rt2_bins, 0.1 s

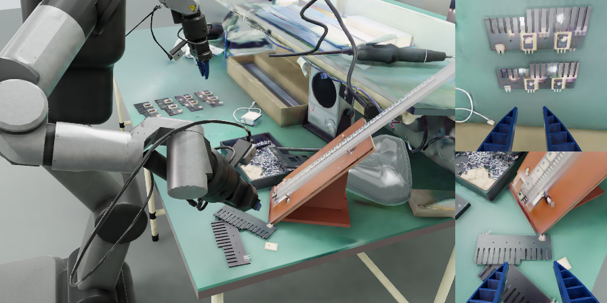R 261 -357 109, 56 38 -73, 56 -83 0, 52. L 415 424 112, 18 2 -98, -11 99 0, 30. Camera -38 -1056 705, 29 80 -52, 94 -35 0

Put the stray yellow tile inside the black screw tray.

0 134 116 118 120 137 147 156 128 128 128 128 128 128 180
